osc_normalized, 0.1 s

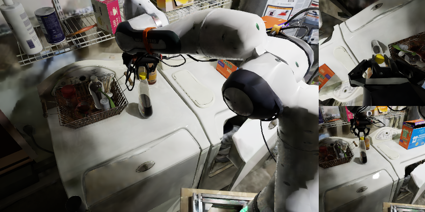R 454 490 244, 4 0 -100, -13 99 -1, 35. Camera -273 352 850, 68 6 -73, 8 -100 -1

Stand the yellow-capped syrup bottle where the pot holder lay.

[0.000, 0.000, -0.010, 0.000, 0.000, 0.000, 0.99]
